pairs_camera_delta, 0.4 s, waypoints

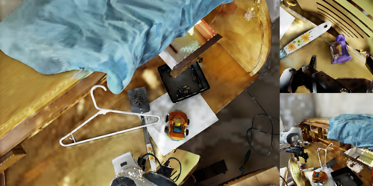R -3 308 858, 10 23 97, -32 93 -19, 81. Camera 968, 0 -23 -97

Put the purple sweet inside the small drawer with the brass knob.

position x=-3 y=+13 z=+52 rotation rx=-1.5 ry=+0.3 rz=+1.0
